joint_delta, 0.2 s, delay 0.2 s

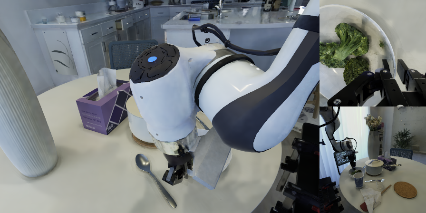R joints 29 25 0 -129 -29 140 53, 446 200 41, 0 -34 -94, 0 94 -34, 21. Camera 302 503 435, 50 -70 -51, -82 -57 -3

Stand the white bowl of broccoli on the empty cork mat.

R499460508485513475489479
